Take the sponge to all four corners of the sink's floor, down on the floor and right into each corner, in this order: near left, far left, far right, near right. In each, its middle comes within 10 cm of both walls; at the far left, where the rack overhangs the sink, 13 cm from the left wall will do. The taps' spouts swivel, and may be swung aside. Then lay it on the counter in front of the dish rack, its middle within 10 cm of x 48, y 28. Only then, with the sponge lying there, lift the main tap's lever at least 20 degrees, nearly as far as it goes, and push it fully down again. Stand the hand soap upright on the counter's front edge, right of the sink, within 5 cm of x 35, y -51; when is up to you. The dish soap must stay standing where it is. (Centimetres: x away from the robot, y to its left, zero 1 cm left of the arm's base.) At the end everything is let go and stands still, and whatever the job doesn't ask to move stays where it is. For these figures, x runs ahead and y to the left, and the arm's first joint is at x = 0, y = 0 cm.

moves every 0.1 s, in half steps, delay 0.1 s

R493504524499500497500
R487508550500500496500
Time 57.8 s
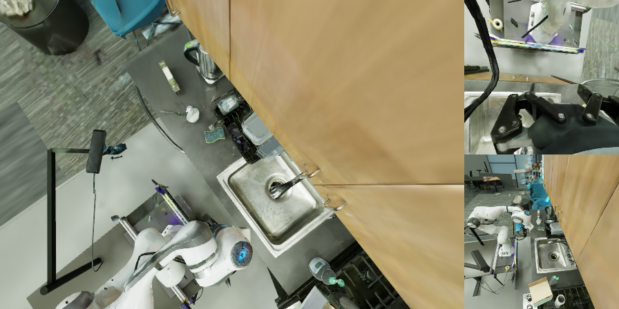C582 R483738209470595503436477573090e399670149

R476516597501498491500
R466522635500500488500
R459528659499500486500
R457530667499500486500
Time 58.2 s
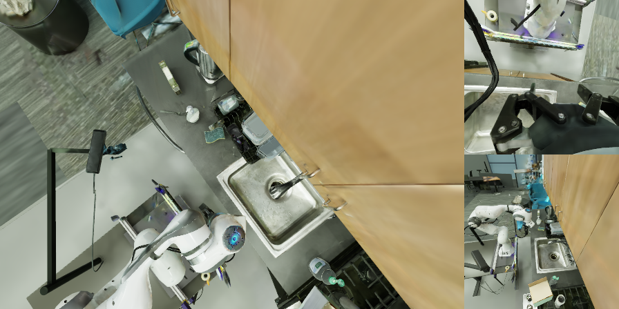C582 R478740225475597502433481572090e401668151

R457530667499500486493
R459530668499500486493
R460528666500502488493
R462522667500502488500
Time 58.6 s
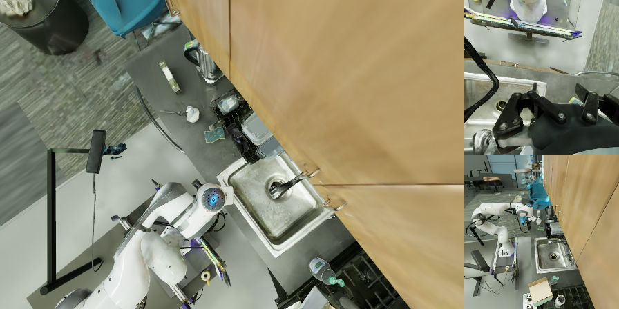C582 R471745248483599501430488571082e406665157

R466518663500502488500
R469518658501500491500
R469516651500500493500
R472516645501502494500
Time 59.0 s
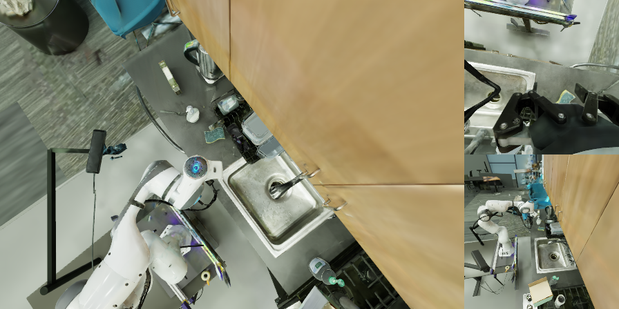C582 R465748272491600500428493569081e413661168

R472516641500502496500
R475514636499502495500
R478514630499500495494
R480514627500500493494
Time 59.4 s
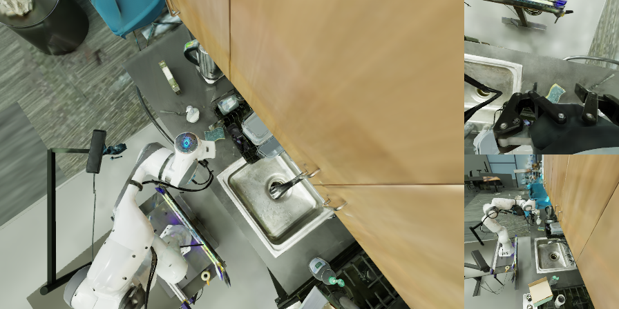C582 R460751288493600501428494569080e420659179

R482514624500500493495
R481514621500500493500
R482514619500500493500
R482514619499500495500
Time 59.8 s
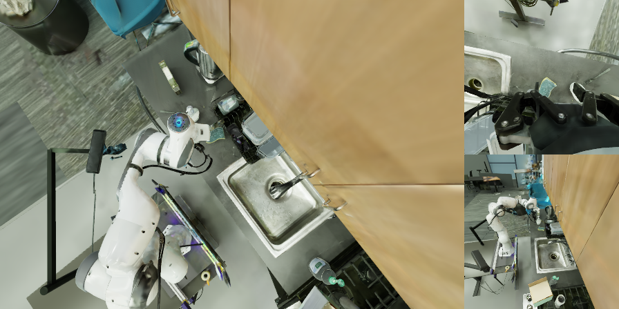C582 R456753304496600500427497568075e427660191

R482514616
R483514615500502496500
R483514610
R482512607500502496500
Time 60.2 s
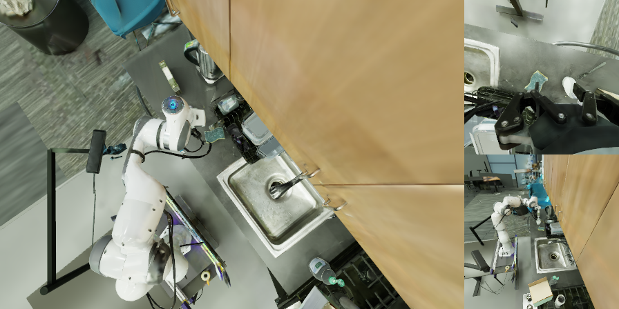C582 R453756319498600500426498568075e434663202

R482512603
R483510598
R484510592498500499500
R485508586
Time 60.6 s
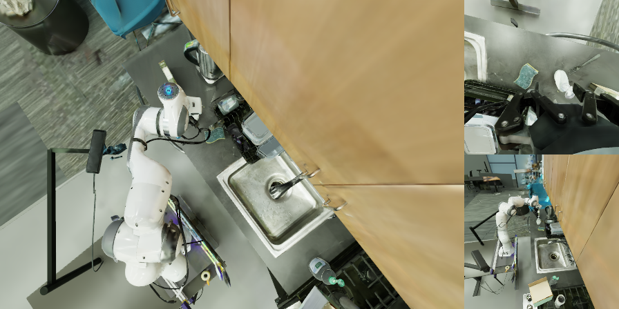C582 R450758332499600502426498567075e439668213

R486508580
R488506576
R490504566
R493504556
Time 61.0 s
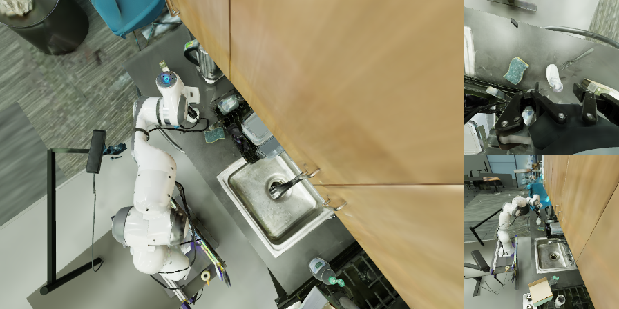C582 R447760343499600502425498566075e442673222

R497500537495502497500
R501498522495502497500
R506494510495502497500
R508492502495502497500
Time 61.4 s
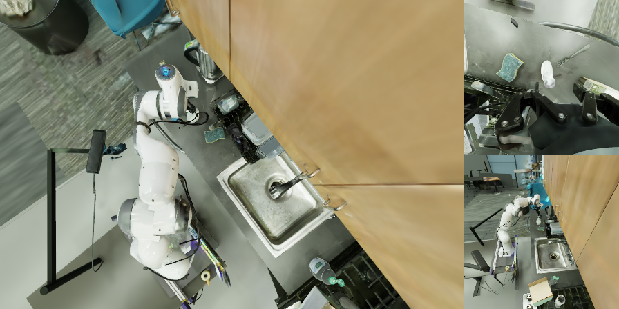C582 R446761348498600502425498566075e443677227

R507492500496502495500
R506494497496502495500
R504496498
hold
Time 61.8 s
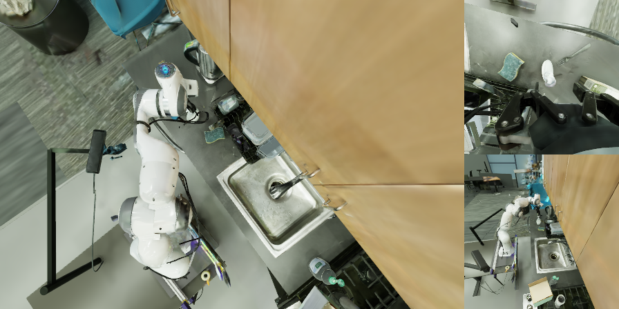C582 R446760348500600500425500566075e443678228

hold
hold
hold
hold
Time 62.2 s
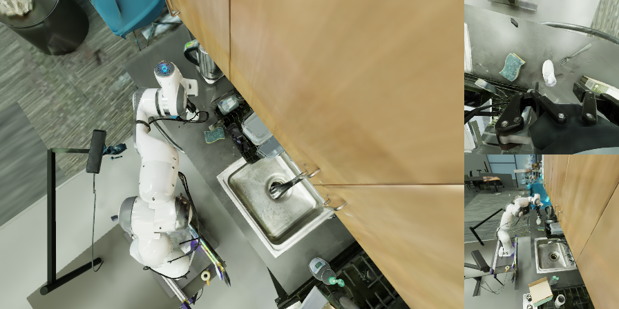C582 R447760348500600499426500567075e443678229

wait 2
R503522499
R505544499
R508576498
R509600501
R506608501
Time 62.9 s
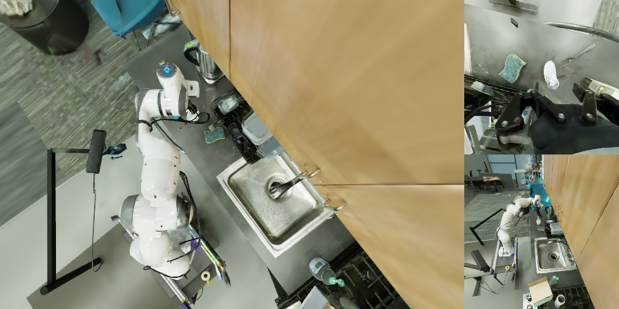C582 R448768347500600497426502567075e444680230

R503608502
R499584502506500501500
R499564502507500500500
R499534502507500500500
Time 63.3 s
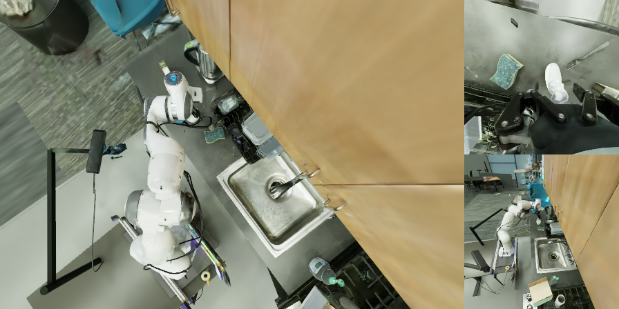C582 R448783347499600497426502567075e445683233

R499516502507500500500
R499504502507500500500
R499502502505500499500
R499502502505500499460
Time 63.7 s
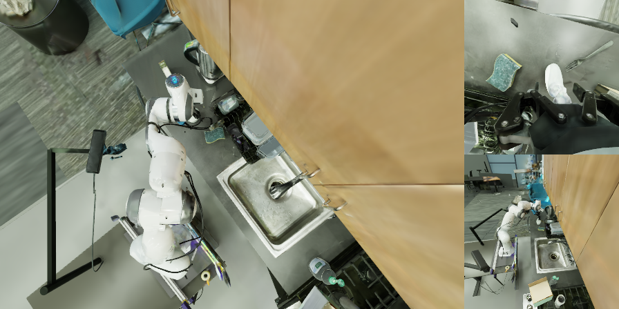C582 R448784347499600497425501567075e445683233

R500502500505500499460
R498502499505502499460
R500500496503502499460
R501496494501500498460
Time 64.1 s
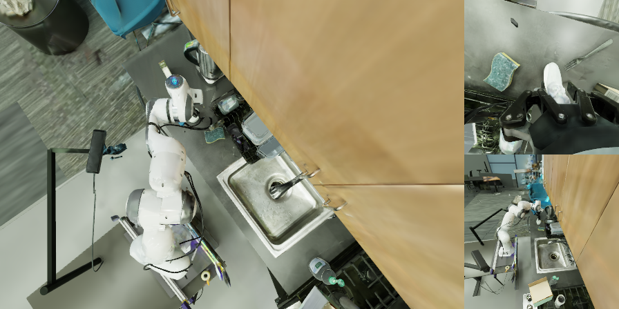C582 R448785348500600500426500567040e445683233

R501494494500500500460
R500494496500500500465
R499496497500500500468
R500496500502500501468
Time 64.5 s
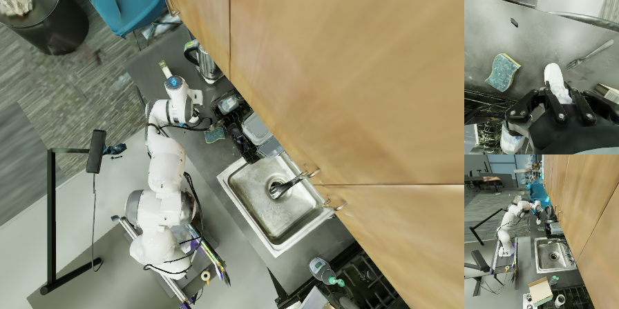C582 R448784347500600500426500567033e445682233

R500498500502500501468
hold
hold
hold
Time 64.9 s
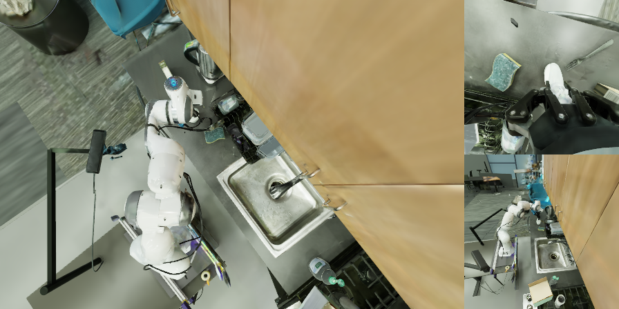C582 R448784347501600500426500567033e445681232

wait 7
R489476496
R483452490
R470426471
R462412450
R460426429
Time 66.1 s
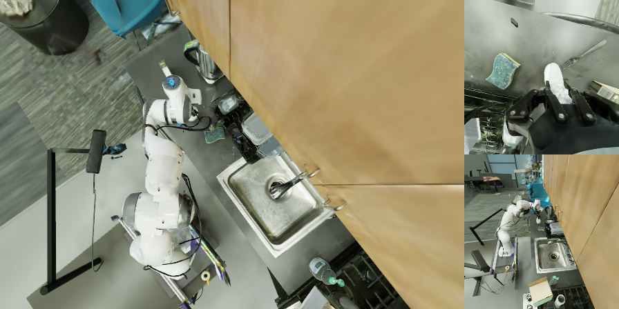C582 R446777347500600503426498567033e443678228

R465446416493500500490
R484468408493504500490
R499484405493506500490
R524490403494512499490
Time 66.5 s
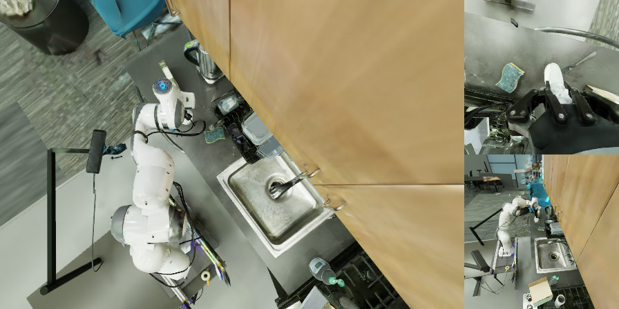C582 R442770337500600501427499568033e439671220

R539492405496514500490
R558492404500520500490
R571492405500522500490
R584492398503526499490
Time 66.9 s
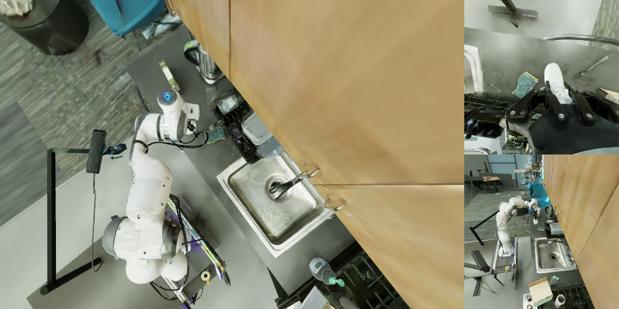C582 R451770321500600499435501576033e437665209

R589490394503526499490
R595490386503528499490
R599488379503530499490
R605488373503532499490
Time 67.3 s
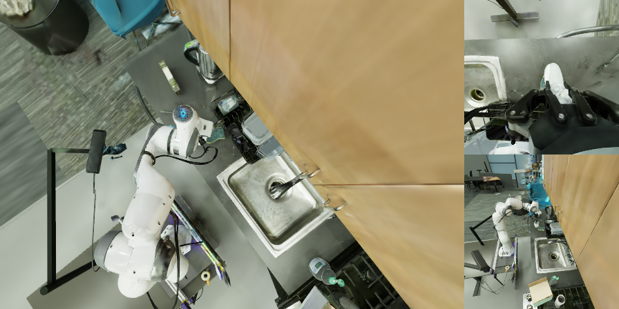C582 R467770304500600499450501587033e434662198

R607488370503534499490
R606490367503536499490
R604490366503536499490
R602490367504538500490
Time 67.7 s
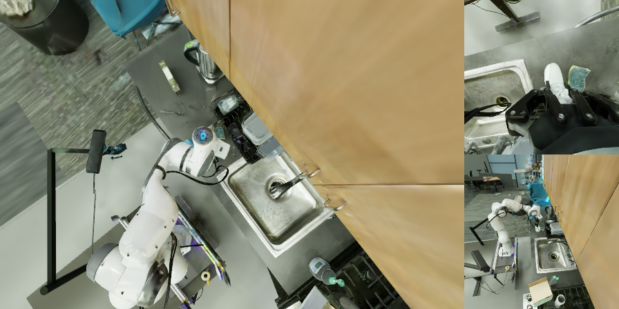C582 R485770283500600498470502595033e430659188

R601490369504540500490
R599490368504542500490
R600490370503544499490
R599490372503546499490
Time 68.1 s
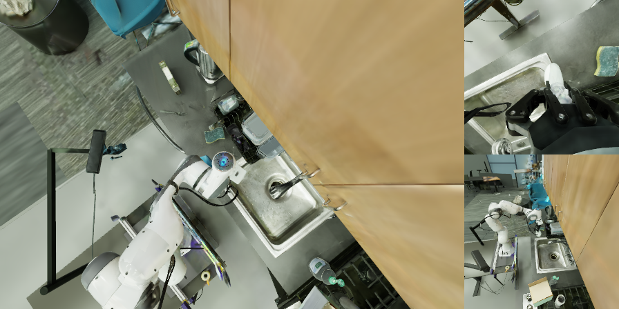C582 R499770264499600499490501599033e427659181

R599490372501548498490
R601492371502548497490
R603492368500548496490
R605492365498548496490
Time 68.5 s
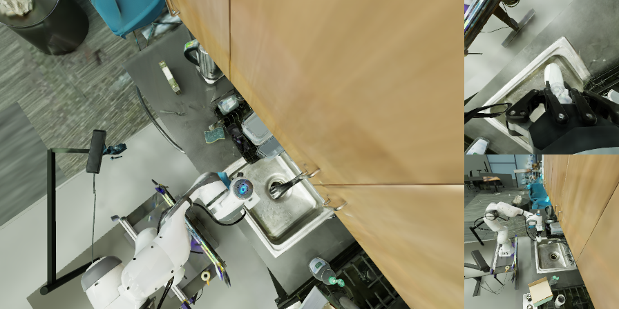C582 R516770241498600502519499598033e425659177

R606492360496548495490
R604494359496548495490
R605494357495548497490
R603496354495548497490
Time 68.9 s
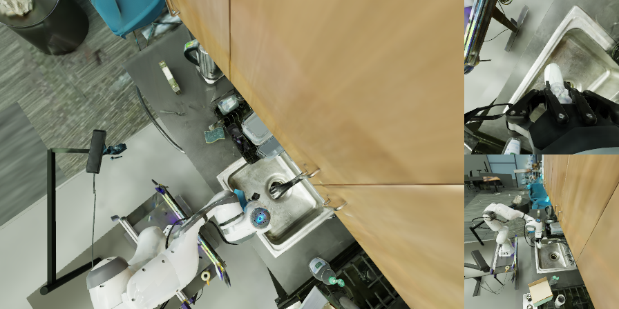C582 R529770218499600503543498590033e426659175

R605496353494548499490
R605498350494548499490
R605498348493546500490
R606500344493544500490
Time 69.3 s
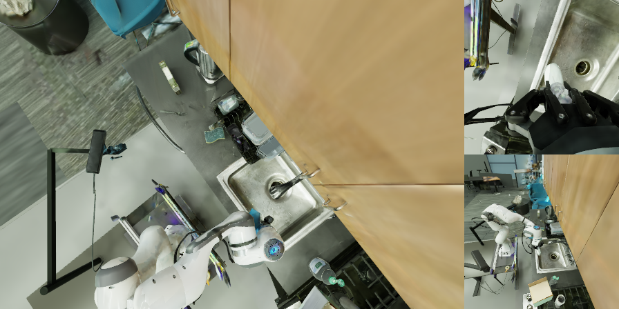C582 R540770195500600504565497576033e430659174

R607502342492544502490
R606506347490540501490
R606508356492536502490
R608510368492530502490
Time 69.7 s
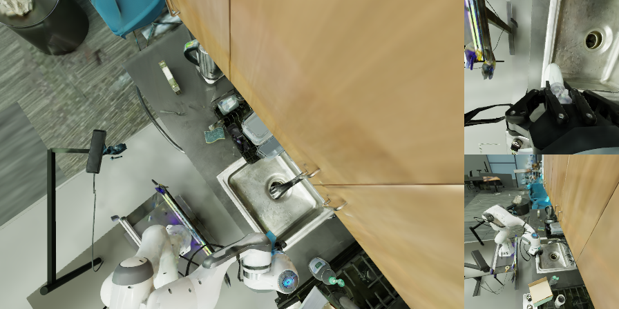C582 R549770174501600503578497563033e438660174

R609512378494526503490
R608514392495520504490
R609514399495514504490
R603518405495508504490
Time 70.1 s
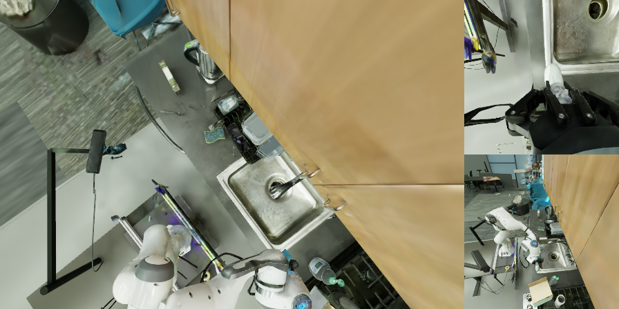C582 R561772157502600502586498550033e449662175

R598518409497506505490
R584528426497504505490
R573536441499502506490
R554548466499498506490
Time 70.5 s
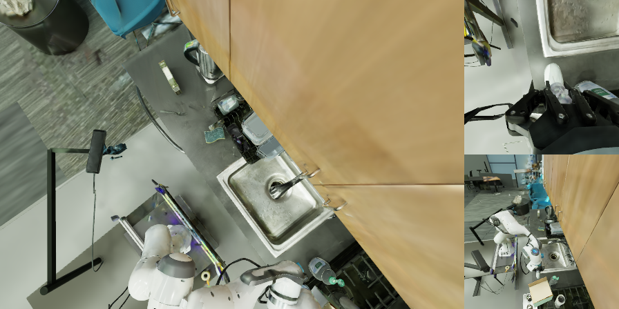C582 R571776144503600501589497545033e461666175

R539554483499494506490
R531548495497492505490
R529540498498492503490
R528524500497492501490
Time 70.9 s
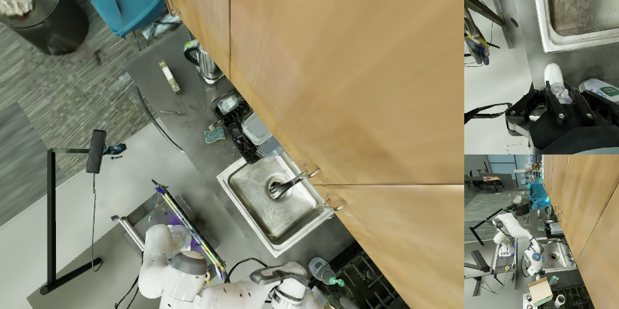C582 R572784142500600501590500544033e467669176

R529512503498492499490
R527504502498492499490
R526500503500492500490
R526500503499492502490
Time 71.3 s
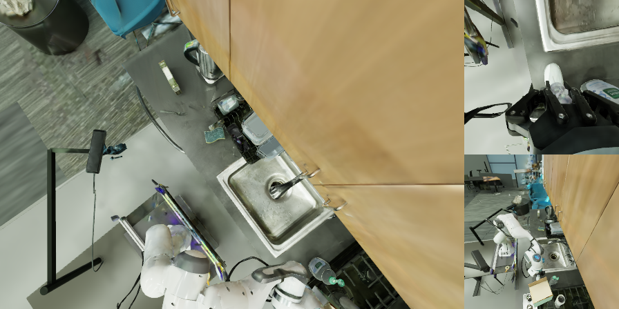C582 R573784142500600501590499544033e469670176

R524500502499494502490
R521502503
R513502505
R506502506
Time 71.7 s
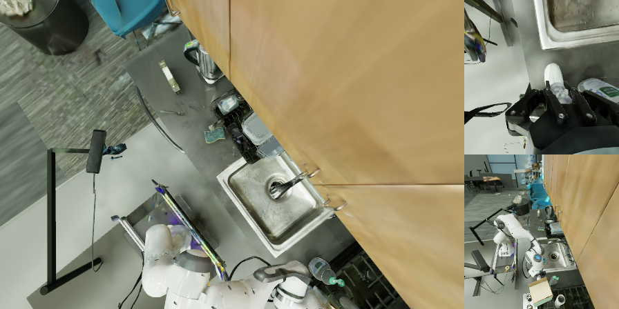C582 R576785142501600500589499546033e470671176

R500500504
R495498501
R495496501
R495496501
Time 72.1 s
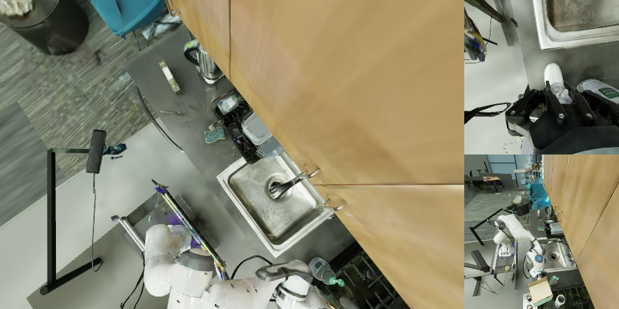C582 R576785142499600500588500547033e472672176

R496498500
R496498500
R496498500
R496498500
R496498500
R496498500
R496498500501500498534
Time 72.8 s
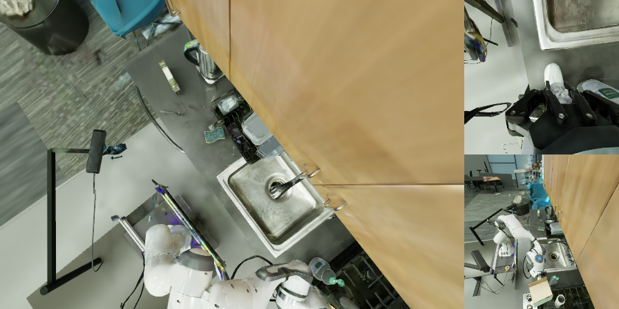C582 R576785142499600500588501547033e471672176

R496498500501500498534
R496498500501500498534
R496500500500500500526
R495502501500498500517
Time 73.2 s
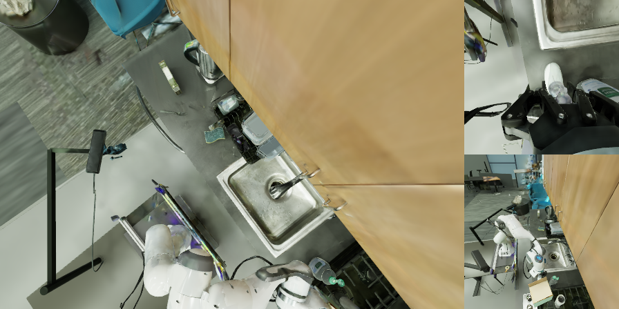C582 R576784142500600500589500546062e471671176

R495504501500498500509
R497504501
hold
hold
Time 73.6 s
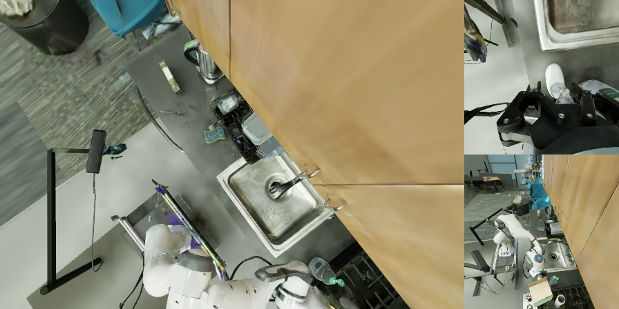C582 R575785142499600501588500547067e470671176

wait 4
R503476499
R503454499
R503416499
R498388499
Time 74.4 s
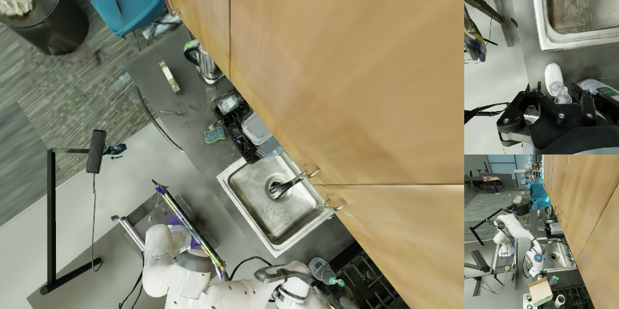C582 R576778143502600502588498547067e467669176

R483384502497502505500
R469394505495502509500
R432428521493508517500
R404456535492512523500
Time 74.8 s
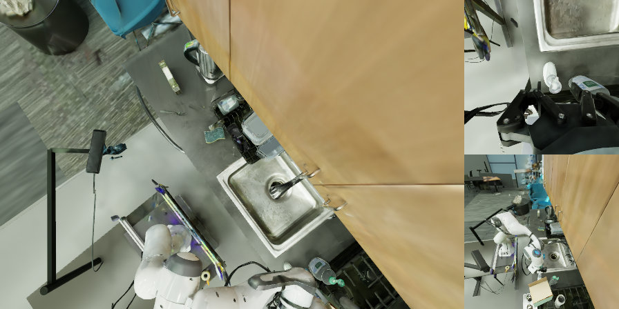C582 R572764145500600502588499548067e460666175

R375480553489512531500
R354492566489512535500
R349496586486504536500
R353496600483498534500
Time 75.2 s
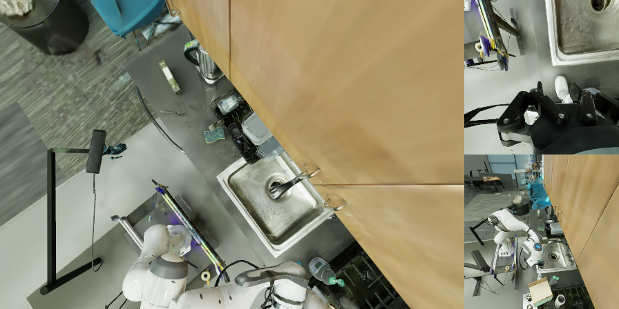C582 R553763156483599500587515547067e451662176

R365496614479490529500
R375498622475482527500
R384500625474474522505
R392500625473468519505
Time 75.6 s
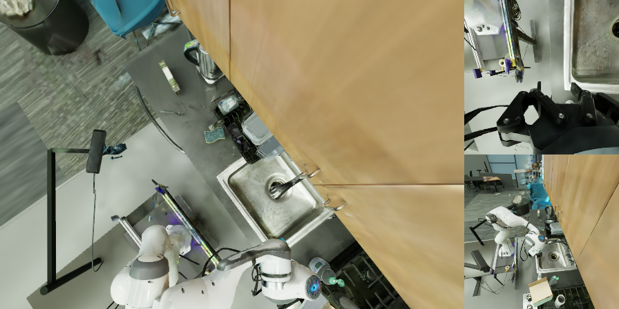C582 R537763175472595491579529554068e443660177

R400500622470460513506
R405500621470456508500
R413500623470452499500
R418500623471448495500
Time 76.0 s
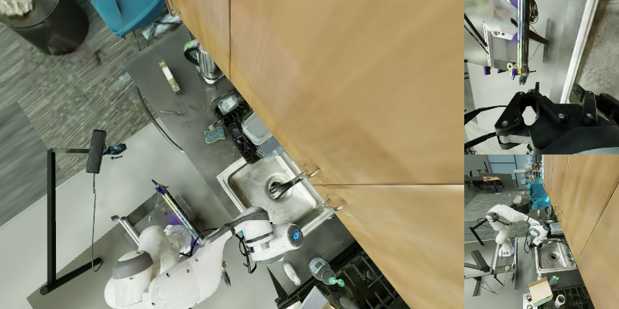C582 R523765198470592474562539568074e437659179

R421498621473446487505
R426498621476446482505
R431500624482448476506
R438502628485448470500
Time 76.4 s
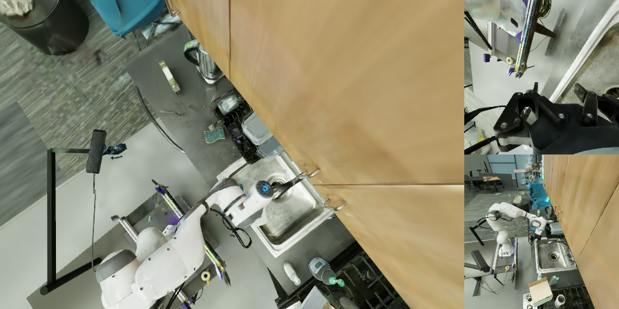C582 R509766219485590458541544580079e431659181

R442506633492450466500
R443508636496450463500
R445510639501454462500
R446512642505456464500
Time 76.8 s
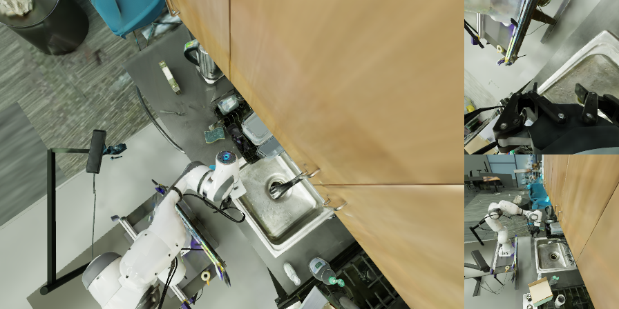C582 R497768244513589456521541589081e426659182

R447516645509460464507
R448522647513464466507
R447532652515468470507
R447540656518470473500
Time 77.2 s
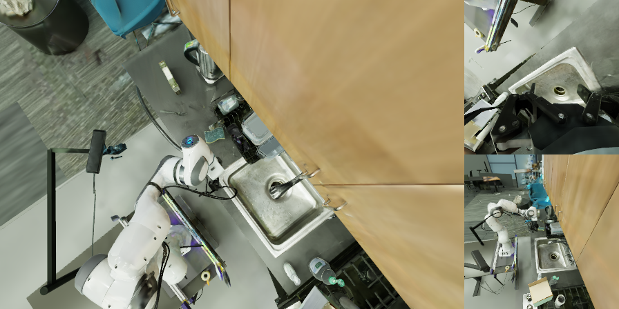C582 R486771264535588467507532594089e425659186

R449548662521472480500
R447550668523474483500
R449554669525478489500
R448558671527480493500
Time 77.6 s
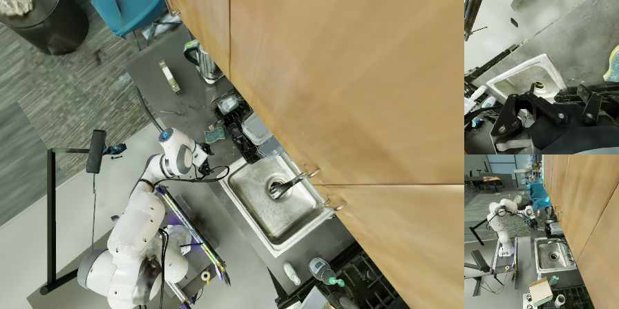C582 R477777283545587481495523597089e428660192

R451562666529482498500
R451566661528484500500
R457566648527488502500
R460564638526490503500
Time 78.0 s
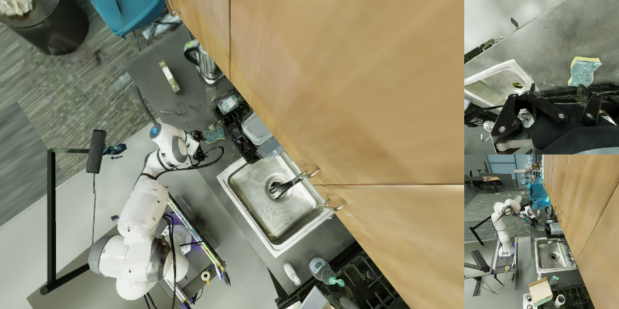C582 R469785303547588498484510598089e433663203

R470552612520494505500
R480540590516496504500
R493526565512500503500
R501514547509502501500
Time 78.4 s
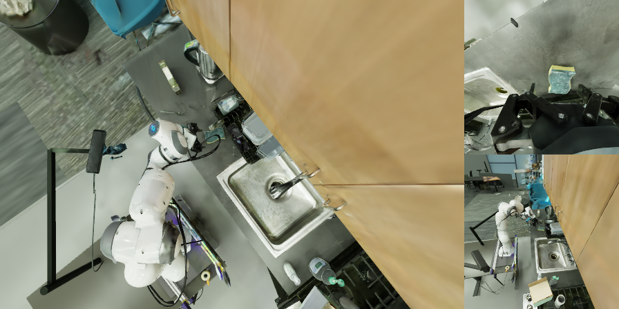C582 R464791314544590506479503598089e437666210

R503508534507502500500
R505504528505502499500
R506504526505504499500
R504504525505504499500
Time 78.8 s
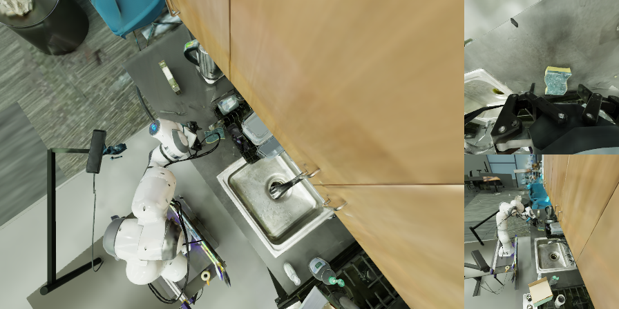C582 R464792316544589508480502598089e439667213

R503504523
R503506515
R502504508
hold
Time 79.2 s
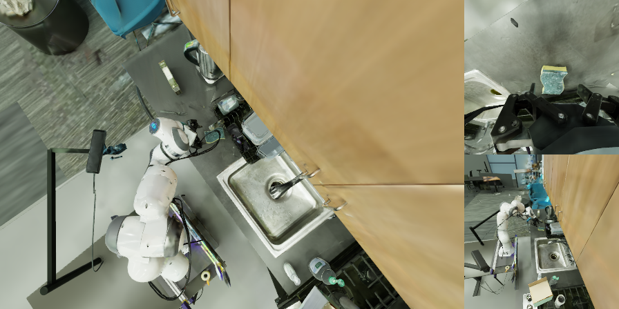C582 R464793318544589509481500598089e439668214

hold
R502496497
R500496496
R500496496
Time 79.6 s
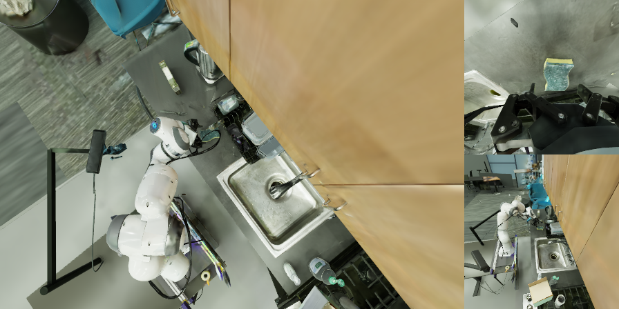C582 R465793319544589509481500598089e440668214

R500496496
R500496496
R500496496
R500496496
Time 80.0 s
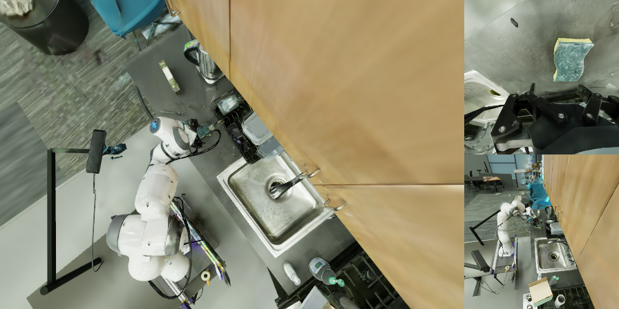C582 R464793319544589509481500598089e440668214

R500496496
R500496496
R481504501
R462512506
